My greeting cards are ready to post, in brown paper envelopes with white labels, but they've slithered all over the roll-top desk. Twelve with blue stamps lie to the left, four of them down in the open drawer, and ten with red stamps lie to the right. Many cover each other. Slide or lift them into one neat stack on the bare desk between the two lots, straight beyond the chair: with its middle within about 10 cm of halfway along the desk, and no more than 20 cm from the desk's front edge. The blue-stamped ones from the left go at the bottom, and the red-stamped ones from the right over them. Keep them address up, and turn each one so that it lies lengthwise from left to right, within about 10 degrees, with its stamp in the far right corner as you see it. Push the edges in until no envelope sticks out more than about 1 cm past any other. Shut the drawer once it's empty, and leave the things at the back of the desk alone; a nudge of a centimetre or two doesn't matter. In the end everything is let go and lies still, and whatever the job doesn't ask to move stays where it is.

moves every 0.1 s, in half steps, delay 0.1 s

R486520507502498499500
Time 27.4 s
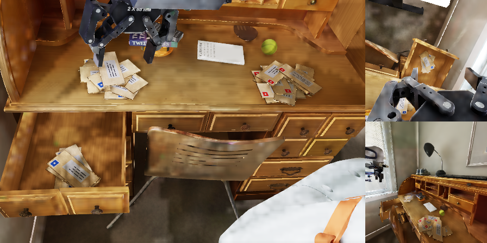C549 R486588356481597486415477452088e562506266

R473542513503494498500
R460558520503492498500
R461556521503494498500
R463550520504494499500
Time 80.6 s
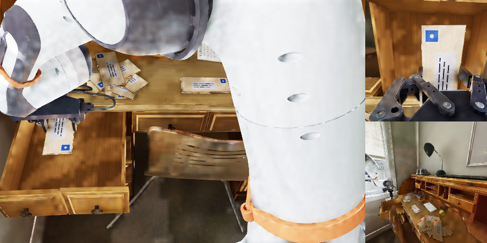C549 R440668381500600500401500487069e505525322

hold
R515494519499492498490
R530488538499482498490
R541482554499478498490
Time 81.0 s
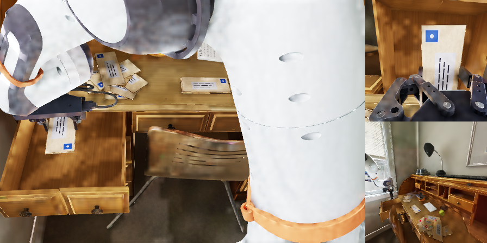C549 R442667383500600500402500483069e506525322

R540484552498476501490
R537486548498476501490
R538486549498476501490
R542486549500476500490
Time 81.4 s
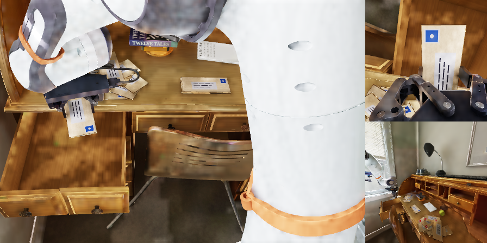C549 R451664395501600500406501466069e511524327

R541486547498476501490
R545488545498476501490
R545488545498476501490
R548490542500476500490
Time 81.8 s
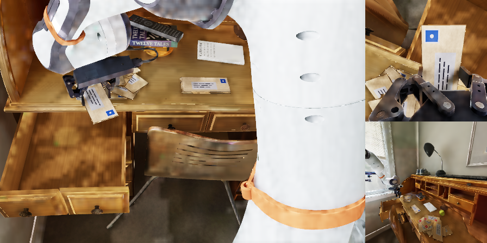C549 R461661405500600500414500449069e516523330

R548492540500476500490
R551494540498476501490
R552494537497476499490
R553494536498476501490
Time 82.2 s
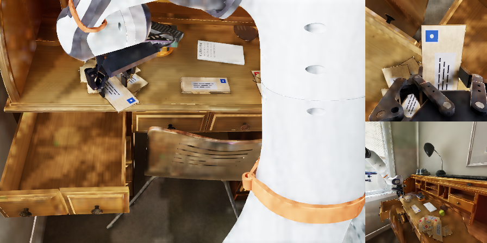C549 R473660415501600500426501433069e521523334

R552496535498476501490
R556498532498476501490
R557498531500476500490
R555500528500476500490
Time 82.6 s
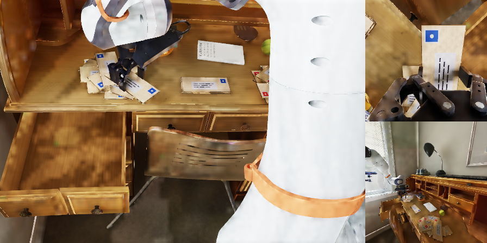C549 R486659422501600500439501421069e527523337

R557500527498476501490
R561502526498478501490
R560504525498478501490
R557504524501476502490
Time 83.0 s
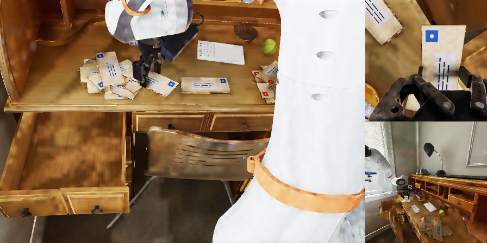C549 R499659428501600500453500412069e532523339

R557506524499476503490
R561506526498476501490
R561506526498476501490
R557506527500476500490
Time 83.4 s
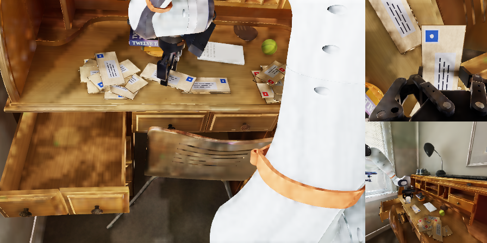C549 R510660432501600500468500405069e537523341

R557506524501476502490
R558510526501476502490
R560512527498476501490
R560516527498476501490
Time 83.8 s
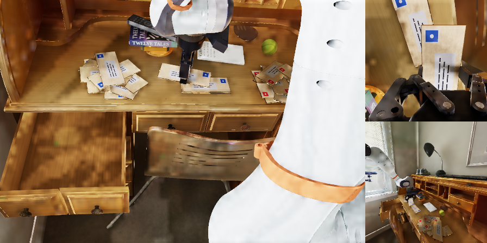C549 R523661437501600500485500401069e542525344

R557518527498476501490
R552524523501476502490
R542528520501480502490
R524522515499488503490
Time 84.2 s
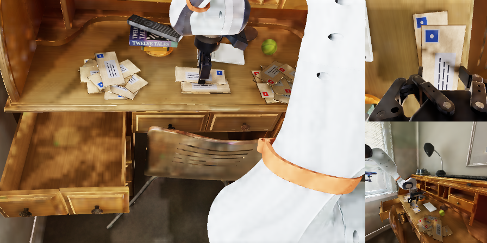C549 R535665441501600500502500400069e547528347

R516520513498492501490
R511520509500492500490
R512524507500494500490
R509518506
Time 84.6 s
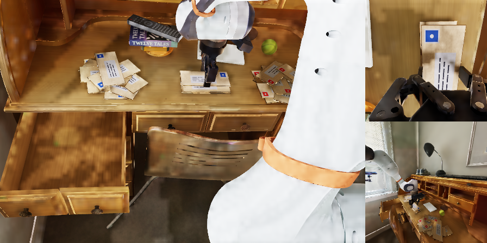C549 R539670443501600500509500400069e549531350

R504512507
R501514504
R499518503
R501518504
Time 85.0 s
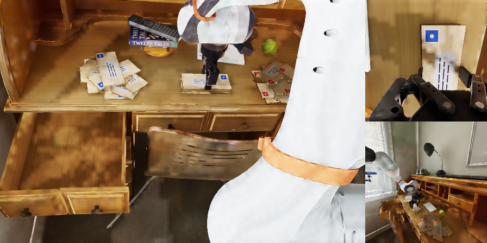C549 R540672443501600500509500400069e550533352

R501514504
R501512504
R501508504500498500518
R501504504500498500518
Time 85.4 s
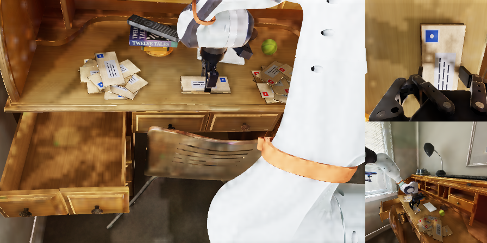C549 R540675444501600500510500400069e550534353

R499500503500500500518
R501502502500500500512
R501502502
hold
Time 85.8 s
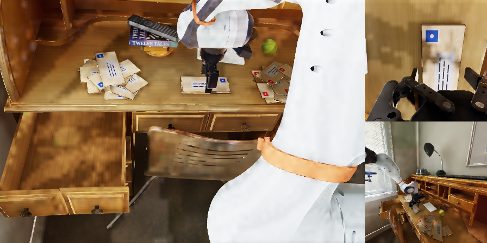C549 R540675444501600500510500400087e550534353

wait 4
R497478499
R496458501
R483438500499512503500
R470438498499522503500
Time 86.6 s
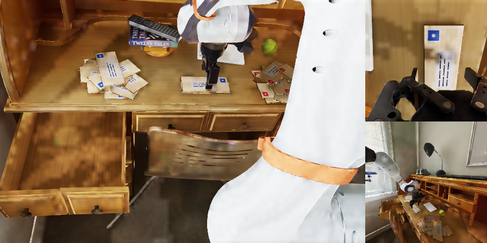C549 R540670445501600500508500400087e549533351

R452452501498526501500
R443462502500530500500
R437472506500530500500
R438476505500530500500
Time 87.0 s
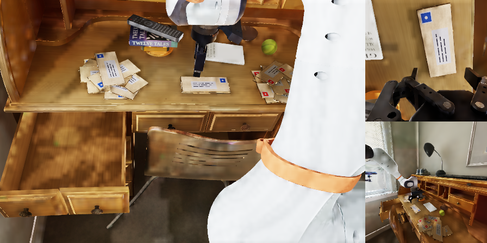C549 R529660446500600500488500401087e545529348

R437482506498530501500
R436486509499530503500
R435490510498530501500
R435490510500530500500
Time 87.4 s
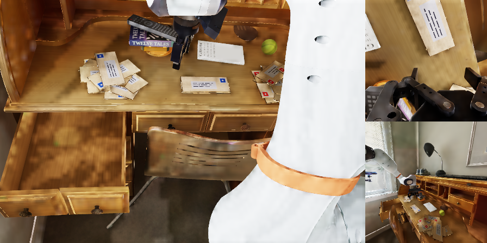C549 R516656447499600500466499406087e539529347

R432490510500532500500
R435490508498532501500
R436490509498530501500
R435488510498530501500
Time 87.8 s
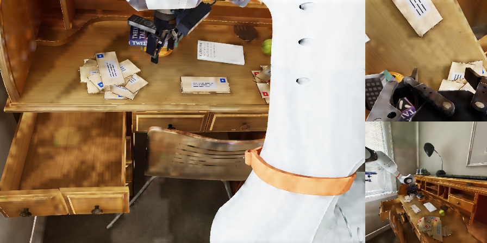C549 R501654449498600500445499416087e533532348

R433490509500530500500
R435492510498530501500
R435490510498530501500
R435490510498530501500
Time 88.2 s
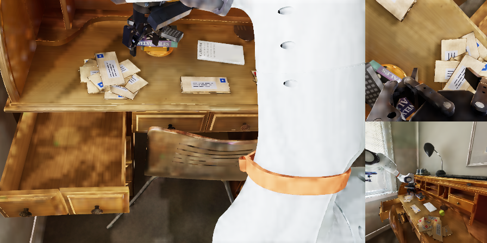C549 R487652451497600500428498431087e527535349

R435488510500530500500
R435490510498530501500
R464494507498518501500
R471494507500514500500
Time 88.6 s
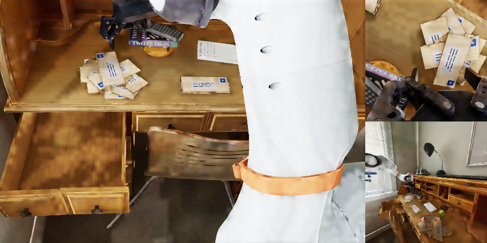C549 R473650453496600500415497447087e520540350

R468494507500518500500
R456494506498516501500
R472498505498512501500
R487498506500510500500
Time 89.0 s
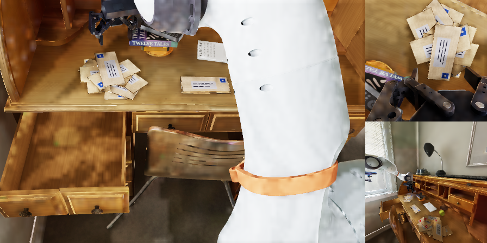C549 R466649453496600500410496456087e517543350

R485496503500510500500
R478496500500508500500
R485498503500508500500
R491498504498508501500
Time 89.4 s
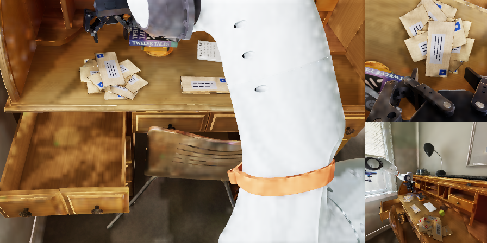C549 R463649454496600500407496462087e516545351

R488496503498506501500
R485496503500506500500
R488498501
R496500501
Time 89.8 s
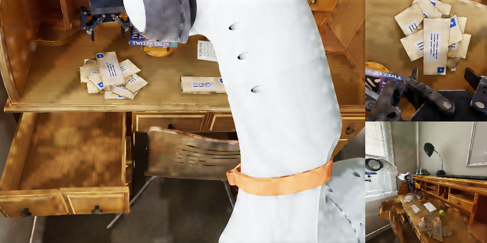C549 R461648454496600500406496465087e515547351

hold
hold
hold
hold
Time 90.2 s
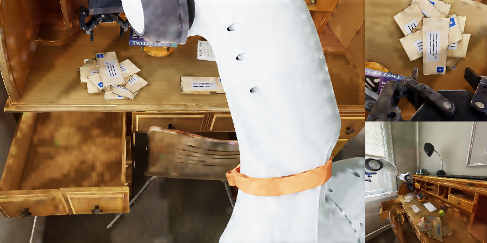C549 R460648454496600500406496466087e514547351

R502520492
R504542485
R504560481
R503560483
R501554487
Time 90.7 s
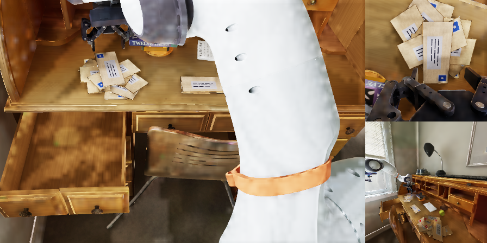C549 R461658451496600500406496466087e514548351

R501552490
R498546494
R498540497
R497530499
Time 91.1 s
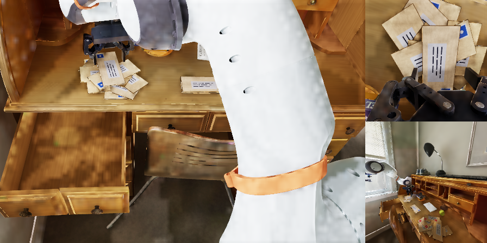C549 R462667449496600500406496466087e513551352

R497526502
R497518502
R498510501
R498502501501500502495
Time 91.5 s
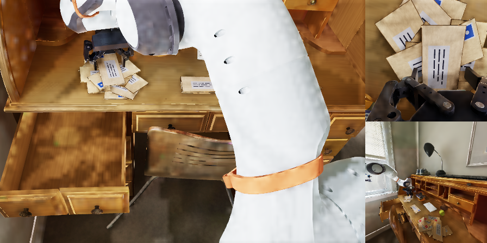C549 R461672449496600500406496466087e512554353

R498500501501500502495
R500500500501500502460
R500502500500500500460
R500500500500500500461
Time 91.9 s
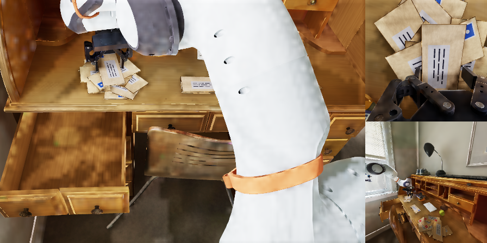C549 R461673450496600500406496466074e512554353

R500498500500500500471
R502490499500500500471
R502480499500500500471
R505462497
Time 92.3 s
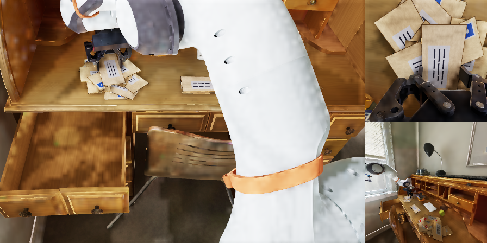C549 R461672450496600501406496466069e512553353

R508452494
R516446492499500496490
R524446489497500492490
R525452488499500491490
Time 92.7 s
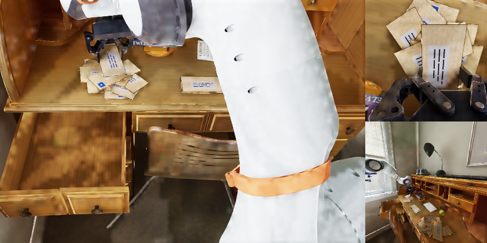C549 R464660449498600500406498466069e514546350

R521458488500500493490
R514480493
R505496497
R503504501
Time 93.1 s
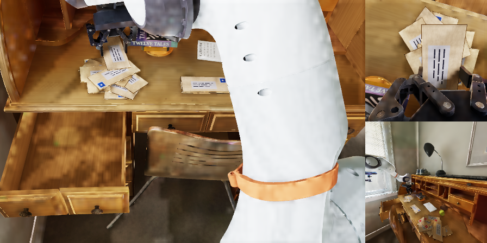C549 R466654447500600499406500466069e515542348

hold
hold
hold
R524502500500518500490
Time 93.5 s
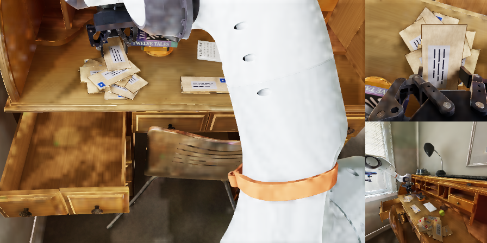C549 R466655447500600499406500466069e515542348

R548502499500534500490
R563502496500536500490
R556502494500536500490
R553504493501538502490
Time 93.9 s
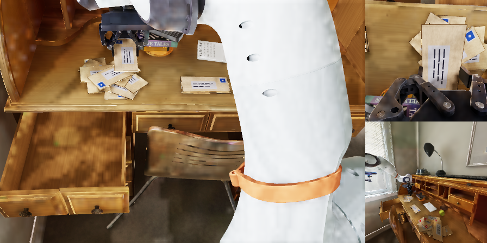C549 R476655447501600499401501489069e517539347

R554504495501538502490
R556502494500538500490
R554502495498538501490
R555504496500538500490
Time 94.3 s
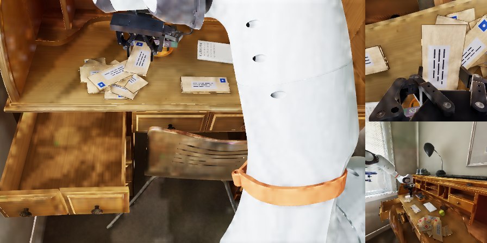C549 R488656446501600499402501518069e519535345

R557504495501538502490
R556502494501538502490
R555502492501536502490
R557504495500536500490
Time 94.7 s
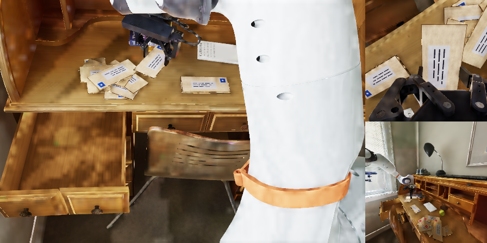C549 R500657446500600500411500545069e522533344

R554504495500538500490
R555504496498538501490
R554504495500538500490
R555506496501538502490
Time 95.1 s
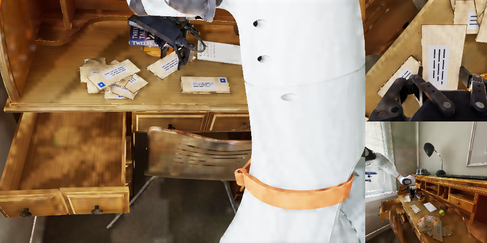C549 R513658445500600499427501569069e524531344

R553508496501538502490
R554510495500538500490
R555510496500536500490
R551516497500536500490
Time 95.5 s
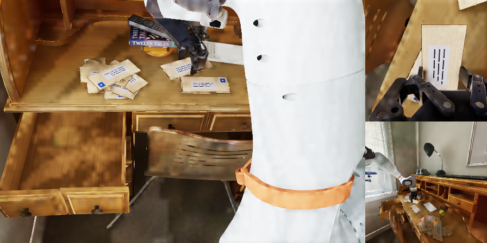C549 R525660444500600500450501587069e526530344

R551522497501538502490
R549528498500538500490
R542530498500534500490
R524520500500522500490
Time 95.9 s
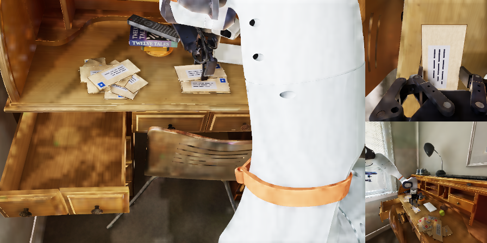C549 R536664443500600500476500597069e527532346

R513520501501514502490
R510522501501512502490
R514528500500512500490
R510520501500508500490
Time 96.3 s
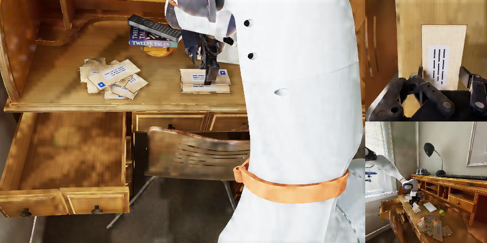C549 R540669443500600500488500599069e527534348

R499512503
R499512503
R501518502
R499518503
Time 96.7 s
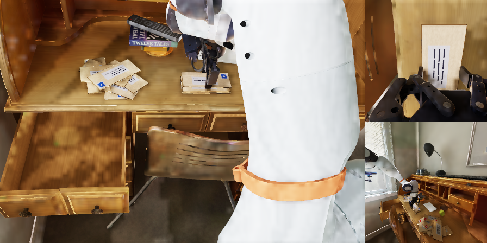C549 R541672443500600500490500600069e527536349

R498510504
R497508502
R498510501
R498510501501500502518
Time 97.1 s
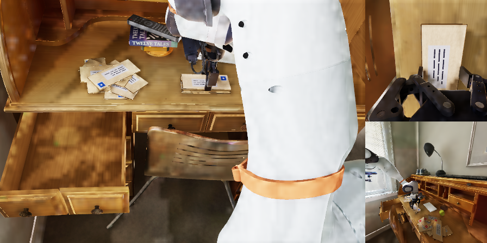C549 R540674443500600500490500600069e527537350

R499506503501500502518
R499500503498500501518
R500500500498500501511
hold
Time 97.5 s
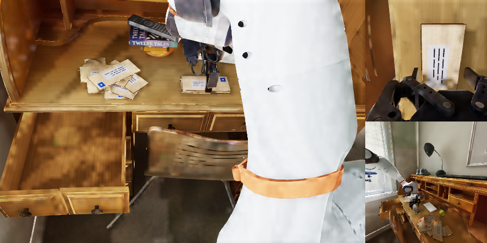C549 R540674443500600500491500600087e527537351

hold
hold
hold
R498480501
R497460502
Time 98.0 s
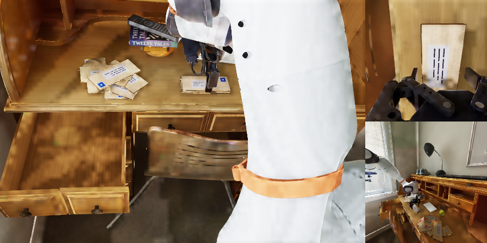C549 R540674443500600500491500600087e527536350

R484440498500494500500
R472438495500488500500
R455452494500484500500
R449460496498484501500
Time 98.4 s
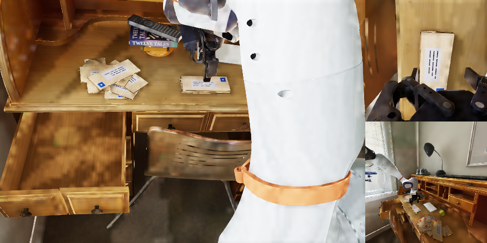C549 R536663444499600501484499599087e527532346

R443470498497484499500
R440474500500484500500
R437482499500484500500
R437484499500484500500
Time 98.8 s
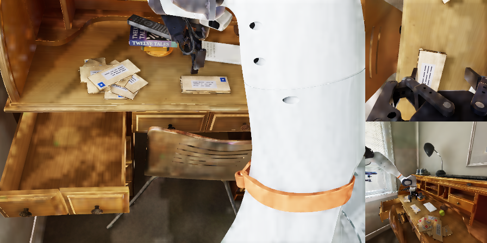C549 R523657444498600500472499596087e524530343

R438486501500484500500
R438486501500484500500
R437488499500484500500
R436488502500486500500
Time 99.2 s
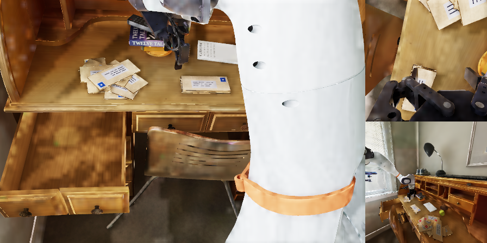C549 R508654444498600501459498591087e521530341

R436490502500484500500
R436492502499484498500
R436490502500484500500
R435488503500484500500
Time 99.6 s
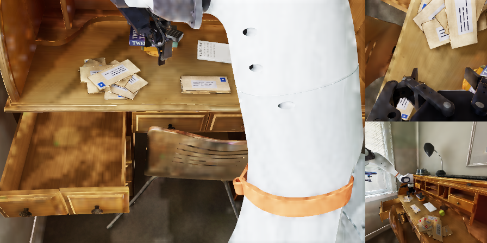C549 R495652445497600501450498586087e518531341

R438488501500484500500
R439490503499484498500
R463494503499492498500
R471496503500494500500
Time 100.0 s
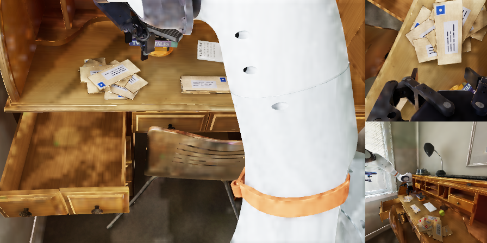C549 R481650445497600501440498580087e515533341

R472494502500492500500
R461492500500490500500
R474496501499494498500
R484498501500496500500
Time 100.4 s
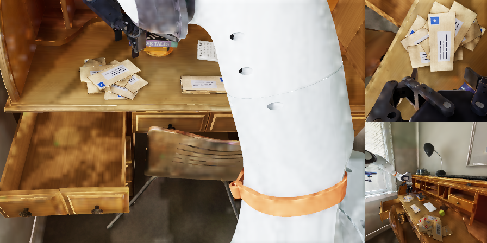C549 R475649445496600501436497576087e513535341

R484496501500496500500
R483496500500496500500
R486498500499496498500
R488498501
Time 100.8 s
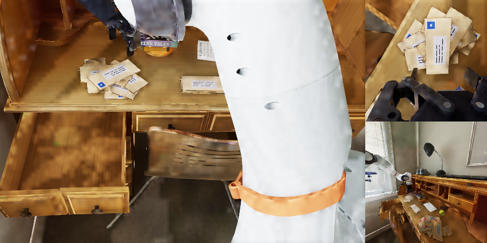C549 R472649445496600501433497575087e512536342

R486496500499496498500
R486496500
R493498500500498500500
hold
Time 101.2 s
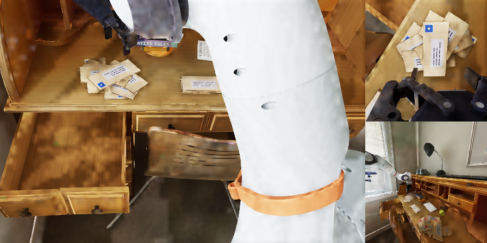C549 R469648446496600501432497573087e512537342

hold
hold
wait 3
R495522496
R491544494
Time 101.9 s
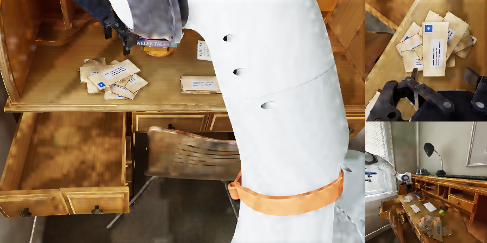C549 R469648445496600501432497573087e511537342

R489564495
R491564497
R491556497
R491554497
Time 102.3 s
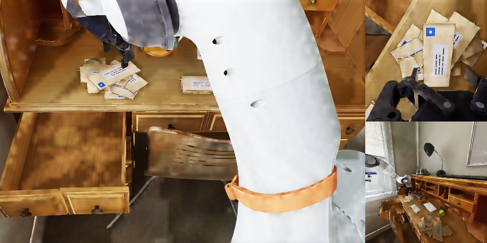C549 R467660444496600501431497573087e509542344

R493548500
R495542503
R496530505
R496526505
